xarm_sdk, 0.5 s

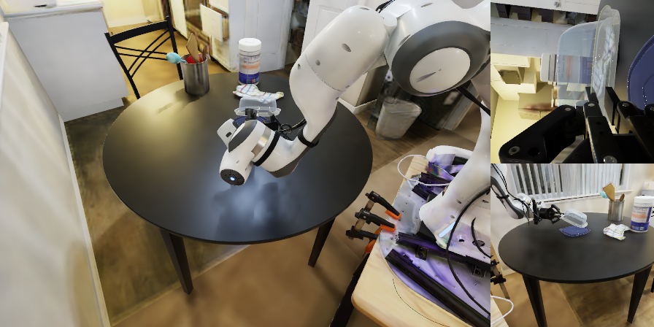R 663 26 117, 44 -90 -6, -12 1 -99, 14. Camera 208 678 631, 43 -58 -69, -79 -61 2
arm.set_servo_cartesian([663.2, 25.5, 117.2, -93.6, -5.7, -153.5])
arm.set_gripper_position(135)

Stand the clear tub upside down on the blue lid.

arm.set_servo_cartesian([675.1, 30.9, 96.9, -91.9, -0.3, -152.6])
arm.set_gripper_position(2)
